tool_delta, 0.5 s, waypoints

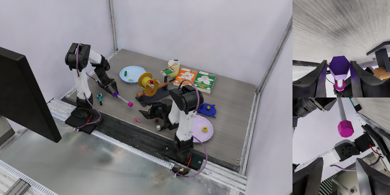R -22 904 878, -65 29 70, -18 84 -51, 44. L -206 961 1053, 41 89 -21, 73 -18 66, 27. Camera 1006, 0 69 73, 100 0 0

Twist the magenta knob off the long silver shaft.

R500500500500500500499 L484507516494491494473
